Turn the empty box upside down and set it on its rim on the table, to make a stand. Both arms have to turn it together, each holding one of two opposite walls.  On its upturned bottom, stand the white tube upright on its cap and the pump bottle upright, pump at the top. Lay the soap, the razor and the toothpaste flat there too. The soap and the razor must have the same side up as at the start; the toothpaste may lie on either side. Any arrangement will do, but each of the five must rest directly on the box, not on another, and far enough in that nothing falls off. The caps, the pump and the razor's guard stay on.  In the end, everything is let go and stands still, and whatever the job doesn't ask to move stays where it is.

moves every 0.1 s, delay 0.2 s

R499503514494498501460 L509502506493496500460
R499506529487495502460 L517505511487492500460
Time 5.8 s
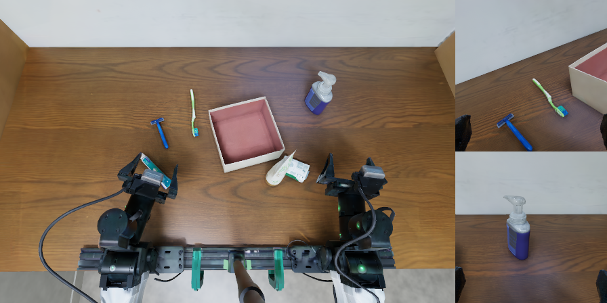C572 R579649296513510599599496487092 L457653298523511597593526475093

R497511539480493503466 L518503516483486499465
R494500542483491503483 L508492520485478498483
R491490544487490503492 L505488522486474496492
R491489545487490502500 L507487523487474495500
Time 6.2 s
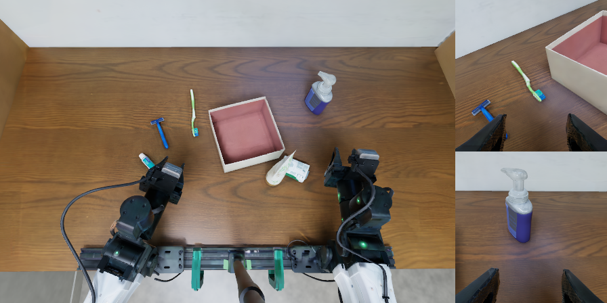C572 R580656305511530595599496490040 L467660299524531592592524468041

R487489544487489501500 L510488523487475494500
R482492543487489501500 L513489522487476492500
R485488531494492500500 L509486517494482491500
R479490528494492500500 L513485517495483490500
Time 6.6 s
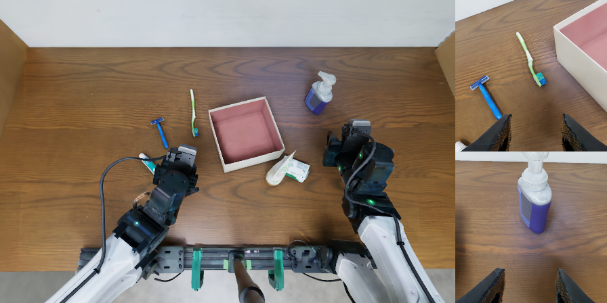C572 R577658318501552585600499499036 L471663303504552585596522482037

R472494528490491500500 L517489516492483491500
R464495529487490499500 L526488521489483489500
R461494526487491499500 L528493521488482488500
R458493519487492498500 L529492522489481486500
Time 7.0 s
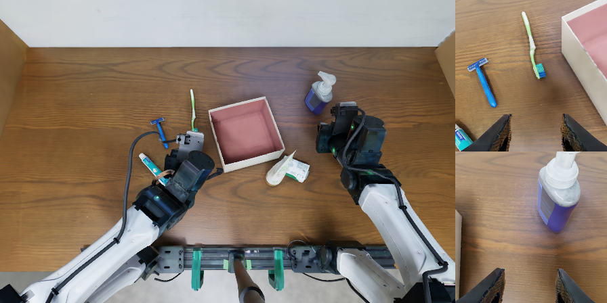C572 R570660326494566575600500508036 L475664307492565576598519494037

R459493515487494498500 L530493523488481485500
R461493512488495498500 L530496520488483485500
R467493511491497498500 L528496518490485486500
R472493510493498498500 L524497515492487487500
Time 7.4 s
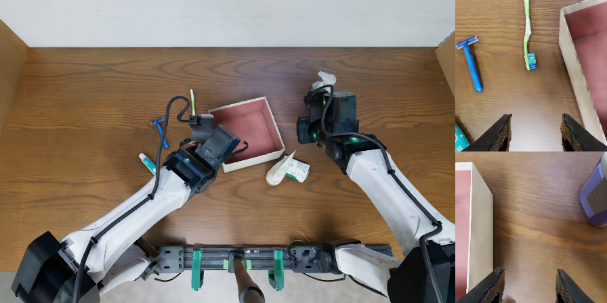C572 R556663328487581557598501520036 L482665311483578560599515508037

R482492510 L517496512496490490500
R485492510499500500500 L514496511497491491500
R486493508498499499500 L513496510496492493500
R484494508497498499500 L513497511496493493500
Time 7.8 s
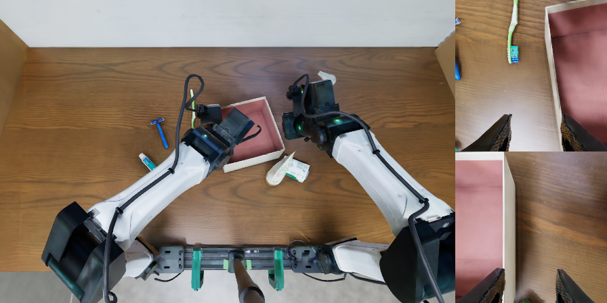C572 R548663329487587547597501524036 L488665314484585550598509517037

R485493509 L511498510497494494500
R487493509499499500500 L510497509498494494500
R488493508499499499500 L510497508498495495500
R487494508499499499500 L510497509498495495500
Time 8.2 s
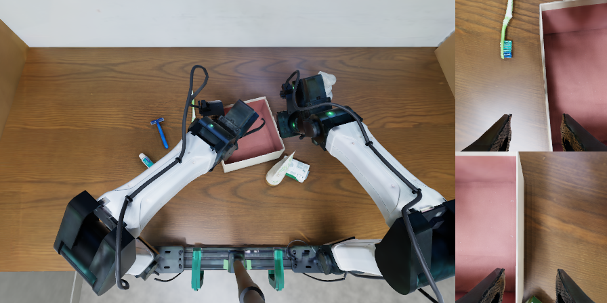C572 R545663329487590542597502526036 L491666315485588545598506521037

R487494508499499500500 L509498509497495495500
R490494508 L507497508498495496500
R493493508 L506497507500496496500
R494493507 L505496506501497497500
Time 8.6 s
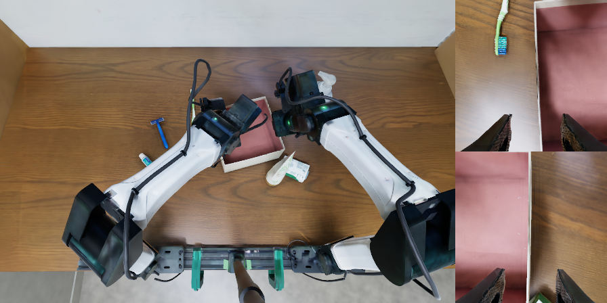C572 R542664329488592538596502527036 L493666316486590541597505524037

R495493507 L504496506501497498500
R495493507 L504496506501498498500
R494493507 L504496506501498498500
R496495506 L502497504
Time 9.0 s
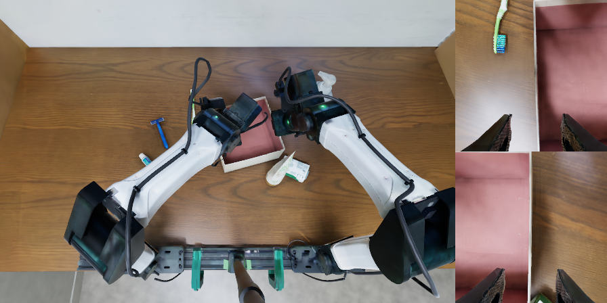C572 R542663329488592538596502527036 L493666316486590541597504525037

R498498503 L501499503
hold
hold
hold
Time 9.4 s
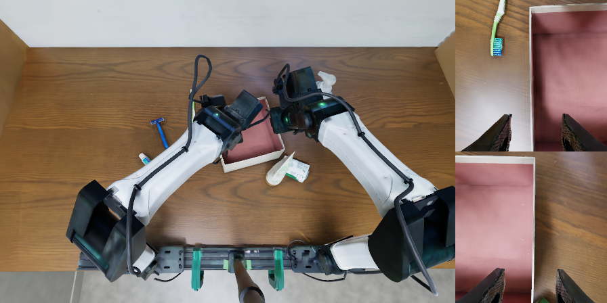C572 R540662331487591539596502527036 L494665318487590541596502527037

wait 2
R499506504495500498500 L499507502495500498500
R499512507490500497500 L498513504490500497500
R498521509485500495500 L497523506484501495500
R499526509482501495500 L499528506480502494500
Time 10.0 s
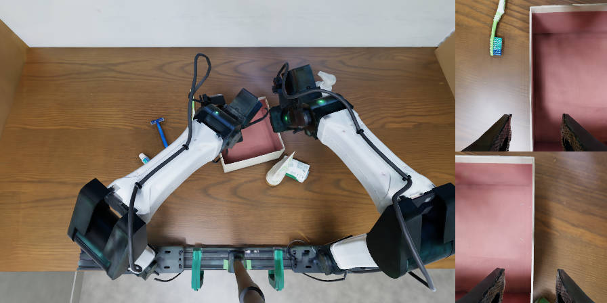C572 R540663331488593536596502527036 L494666318487591539596502528037

R499526509482501495500 L502530505478504493500
R499524508483501496500 L505527503480505492500
R500517506488501497500 L507520501485505493500
R500514506492501499500 L507516499489505494500
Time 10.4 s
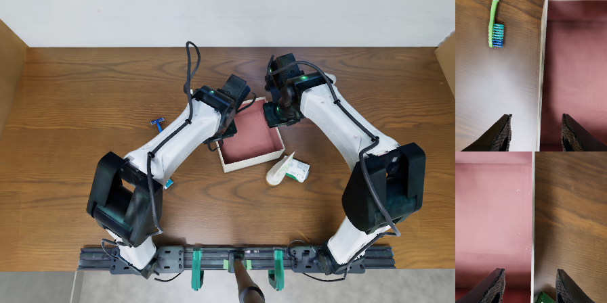C572 R539671334496599515596500526036 L491675321490598518595504531037

R501512503494501500500 L506513499492504495500
R501512502494501500500 L504513499493504496500
R502512500494501500500 L502512499494503497500
R502511500495501500500 L502511499495503497500
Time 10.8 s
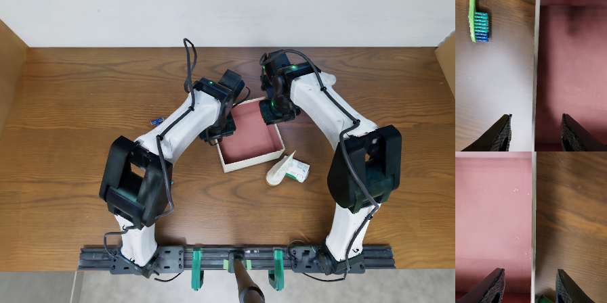C572 R539676336499600506596500526036 L492680322496600507596502529037

R502510500495501500500 L502510499495503498500
R501510500495501500500 L502509499495503498500
R501510500496501500500 L502509500496503498500
R502507498497501500500 L502507499497503498500
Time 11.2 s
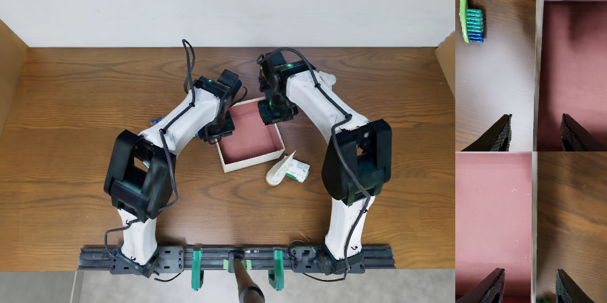C572 R538679337500600501596499526036 L492683322497600502596502529037

R503504498 L502504499498503499500
R503502498 L502502499
R503502498 L501501499
R503503497 L501502498
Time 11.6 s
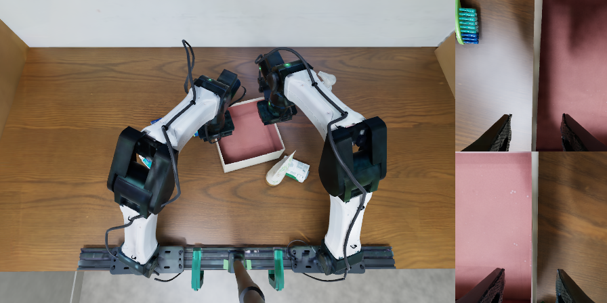C572 R538680337501600500597499526036 L492685322498600500596502528037

R503503497 L501502498
R502503497 L501502498
R501503498 L501502498
R502503498
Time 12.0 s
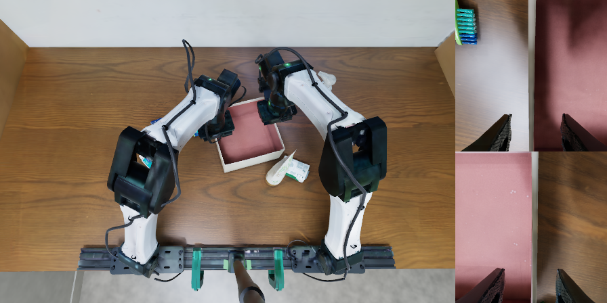C572 R538680337501600500597499526036 L492685322499600499596501527037

R501502499
hold
hold
hold
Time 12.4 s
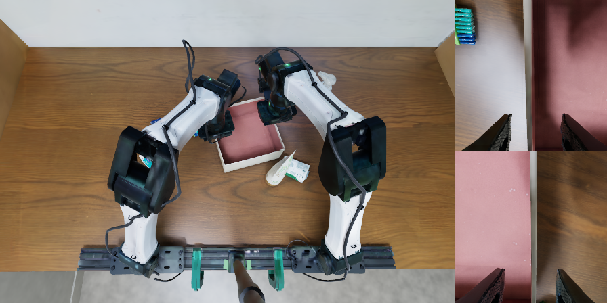C572 R538681337501600499597500526036 L493685322499600499596501526037

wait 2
R500501499499499500492 L499501499500499500492
R500500499500500500492 L499501499500499500492
R500500500500500501485 L499501499500499500485
R500499501500500501485 L499501498499500500485
R500499501500499500486 L499501498499500500486
R500499501501499500489 L499501498500500500489
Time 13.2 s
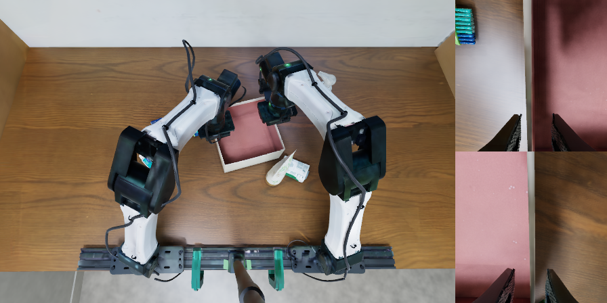C572 R539681336500600497597500525019 L493685322499600499596501526020

R499499501501499500492 L499501499500500500492
hold
hold
hold
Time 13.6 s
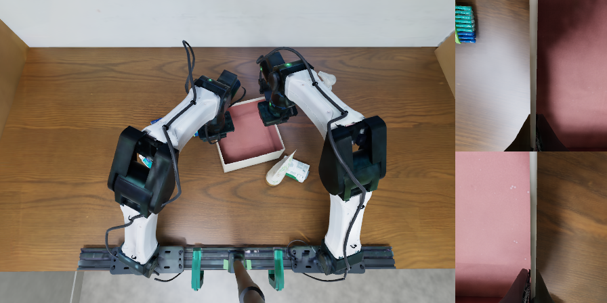C572 R539681336500600497597501526003 L492685322499600498596502526003

hold
R502489501 L503489499
R504479501 L506478498
R506471504505500501498 L509471503505500501500
R508466512512501502498 L510466512512500502500
R510462518519501504498 L511464519519500503500
R511459519523502505498 L511460522524501505500
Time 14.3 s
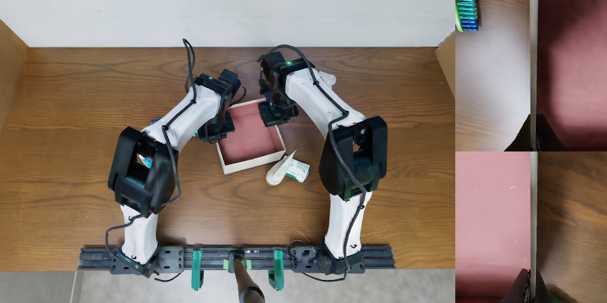C572 R539680335499600495596502527003 L493683320499600496596503527003

R511457523526503505498 L511459527527502505500
R512459525527503505498 L510461528527502506500
R511463528527503506498 L510465531527502506500
R510466528526504506498 L509467531527503507500
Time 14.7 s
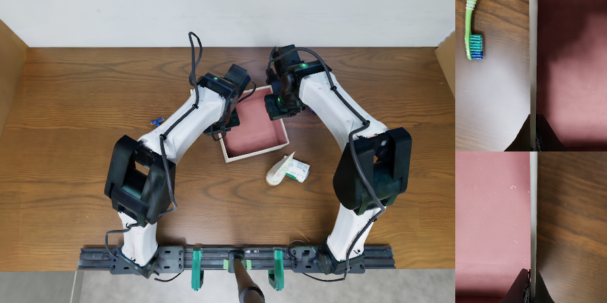C572 R541672342493598517596502526003 L495676328493598518596502526003

R509468530526504506498 L508469534527503507500
R508469531525504506498 L507469535527503507500
R508470533525505506498 L506470537527504507500
R508472534525505507498 L506472538526504507500
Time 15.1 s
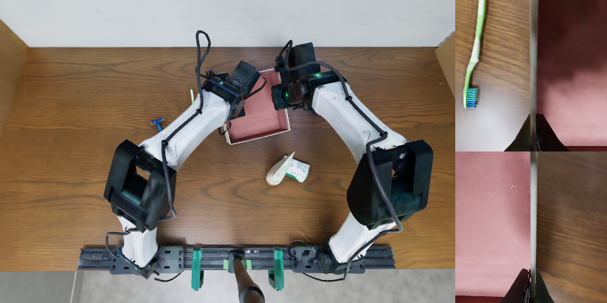C572 R544667353488589544597501525003 L497671341487589544597501526003

R509475533525506507498 L505475539526504508500
R510479533524506507498 L505479540525504508500
R511487531523507507498 L506487539524505508500
R510495531521506507498 L506494537522504508500
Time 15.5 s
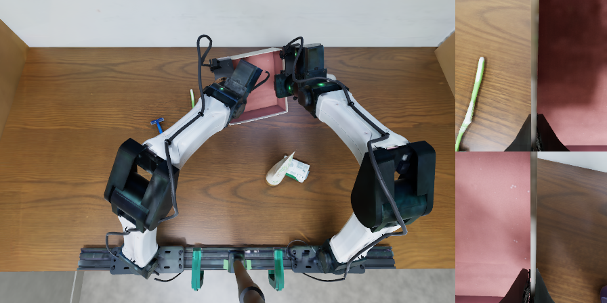C572 R544661366483570569597500524003 L497665356483570570597499524003

R508506529519505507498 L503504534520503509500
R507512528518505507498 L503510532520503509500
R507514525519505508498 L503512529520503509500
R507515523519505508498 L504514526520503509500
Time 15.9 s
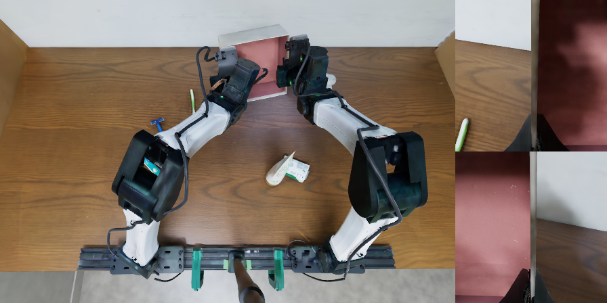C572 R546657378482545588598498521003 L498661371483544588598497520003

R508517519518504508498 L504516521519502509500
R508519517518504508498 L505519518519502509500
R508521510513504507498 L505522511513502508500
R508522506506503506498 L505524506507501507500
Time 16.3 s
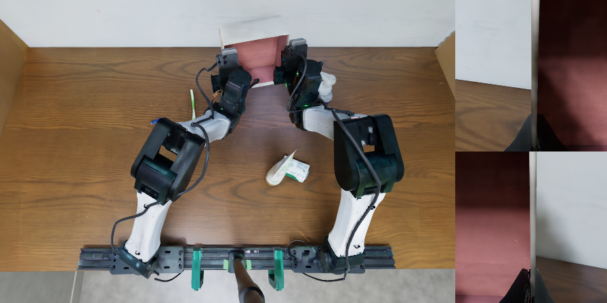C572 R546660387482517597598497519003 L498663382482517597598497518003

R508514505504503505498 L505517504504501505500
R507504505505503504498 L505509504504501504500
R507500506505503503498 L505505504504501503500
R507497506505503503498 L505504505504501502500
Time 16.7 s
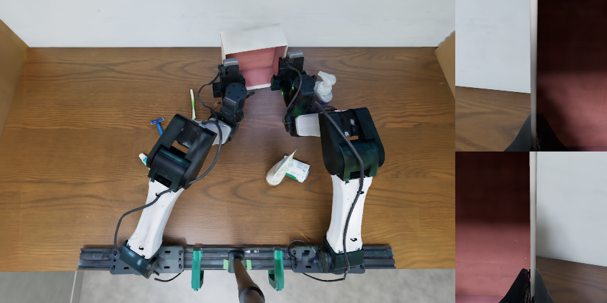C572 R546670388482510598598499518003 L498671384483508598598500518003

R507497507505503503498 L505504505504501502500
R508499508505503502498 L505506506504501502500
R507499508505503502498 L505508506503501501500
R507498507503503502498 L505507505
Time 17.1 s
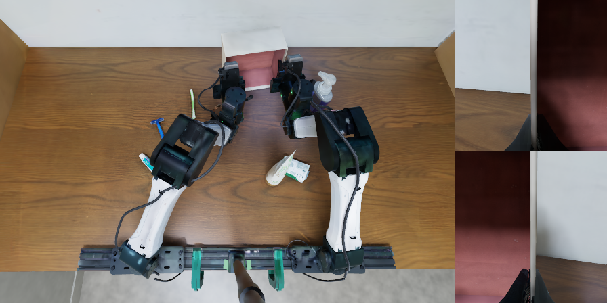C572 R546672388482506598598500518003 L498673384483504598598501517003

R507497506502503501498 L504506504
R507497505502503501498 L504506503
R507497505502503501498 L504506503
R507497505502503501498 L505506503
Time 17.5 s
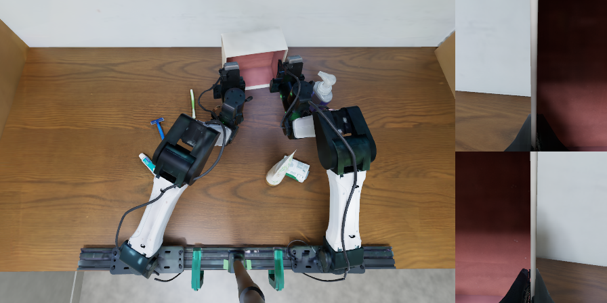C572 R547673389482504598598501518003 L498673385483502598598501517003

R507496505501503501498 L505506503
R507496504501503501498 L504506502
R506496503 L503505501
R505496503 L503505500
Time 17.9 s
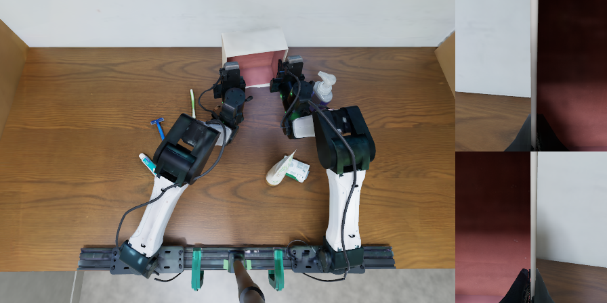C572 R547673389482503598598501518003 L498673385483501598598501517003

R505496503 L503505500
R504496502 L502505500
R504496502 L502505499
R504496501 L502505499
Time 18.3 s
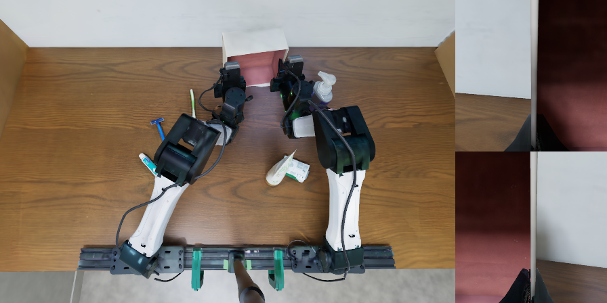C572 R547673390483503598598501517003 L499673386483500599599501517003

R504496501 L501505499
R504497501 L501505499
R503497501 L501505499
R503497501 L501505499
R503497501 L501504499
R503497501 L501504499
R503497501 L501504499
R503497501 L501504499
R503497501 L501504499
R503497501 L501504499
R503497501 L501504499
R503497501 L501504499
R502497501501501501522 L501504499500500500522
R502497501501501501522 L500504499500500500522
R496502498499497499513 L497499499500498500513
R484510494497492497500 L495479502504497498500
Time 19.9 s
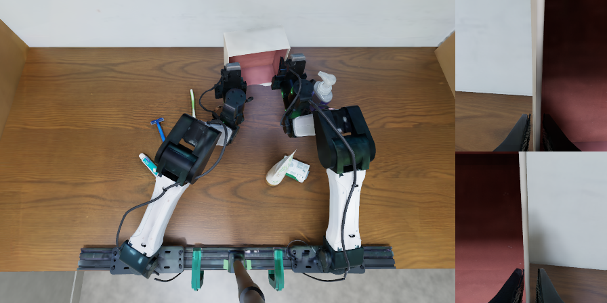C572 R551671391489500599599503511017 L500677385485503599599502515017

R481510493497491496500 L495472503505497498500
R481510493497491496500 L495473503505497498500
R483509489495491496500 L498472498503498497500
R487507486492493497500 L501473492500498497500
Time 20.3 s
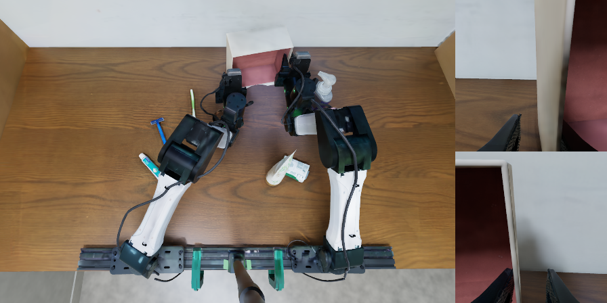C572 R553670392492499600600504508024 L500682385486505599599504514024

R490499485487494497500 L502478489492499497500
R492486486486495497500 L504485487485499496500
R492477489486496498500 L503486489483499494500
R492478491485496498500 L502483492484499491500
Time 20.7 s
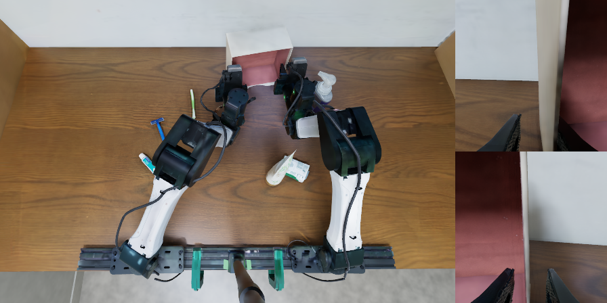C572 R552677387489517598599502511024 L500678382485514598599506514024

R493484494483497498500 L501483496485498490500
R492484498484497498500 L502481502485498489500
R491476504487497499500 L504477507486498488500
R491469507488497500500 L506474508487499487500
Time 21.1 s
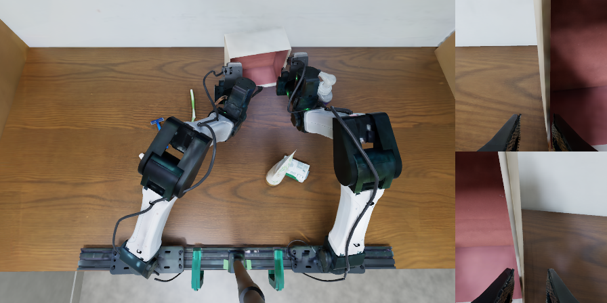C572 R552677383490543590599501511024 L499680377483540590598511514024

R491467508488497500500 L505472510487499487500
R491468509488497500500 L505473510486499488500
R490467514489498501500 L505473515487499488500
R490467520489498501500 L505478520486499489500
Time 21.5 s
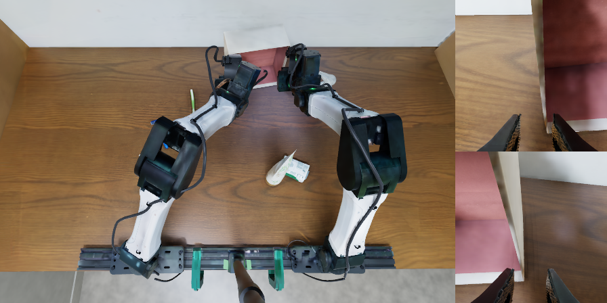C572 R552676381492565575599500512024 L500678374483562577599510514024

R490480519494498502500 L504496518490499492500
R491500513497498502500 L504512512495500494500
R492515504497498502500 L504519505496500497500
R492516502497498502500 L503516503497500498500
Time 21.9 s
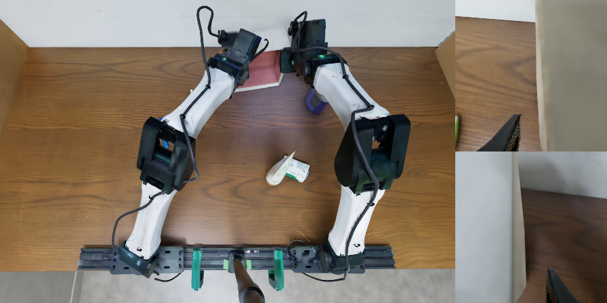C572 R552663386493573568599499512024 L500667378488572568599503515024

R492511503498498502500 L501514504
R492510503498498502500 L501513504
R493508502 L500511504
R494504501 L499506503
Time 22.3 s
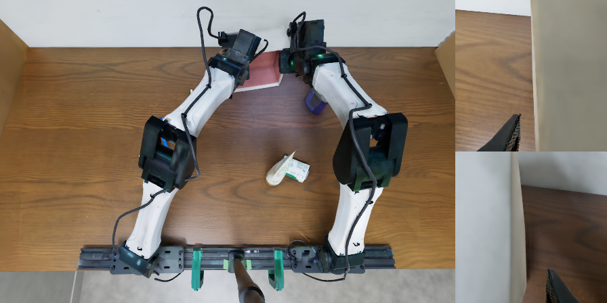C572 R551665386492574567599500512024 L501670378489574567599502514024

R495499501 L499500503
R496498501 L499497502
R498499501 L500498501
hold
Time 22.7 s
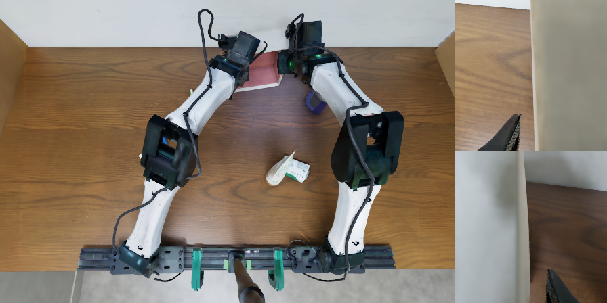C572 R550667386490575566599501513024 L501672379489574566599502514024

hold
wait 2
R500501500500500500492 L500500500500500501492
R500500500500500500492 L500500500500500501492
R500500500500500500487 L500500500500500501487
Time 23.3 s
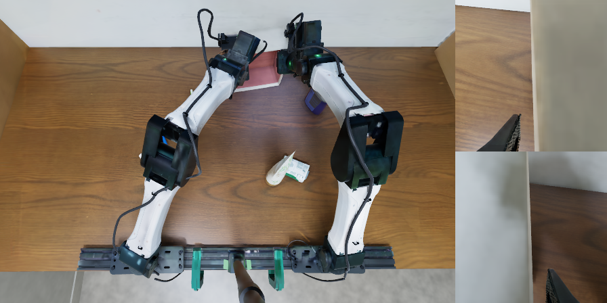C572 R550667386490575566599501514022 L501672379489574566599501515023

R500500500500500500489 L500500500500500501489
R501500500500500500492 L500500500500500501492
hold
R502500500
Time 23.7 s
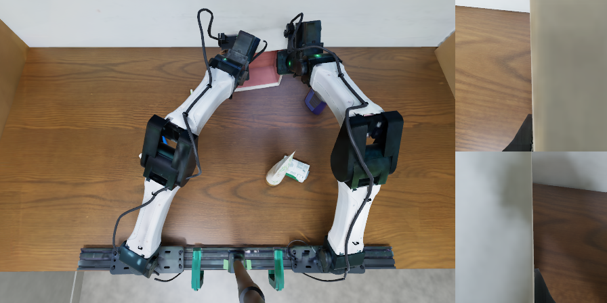C572 R549667386489575566599502514003 L501672379489574566599501515004

R502500500
R502500500
R502498498502501500498 L501498497501501500498
R502496497504501501498 L503496495503501501498
R502495493507501501498 L503495491506501501498
R503491487509501501498 L502491486508500501498
R503489483511501502498 L503489481511501502498
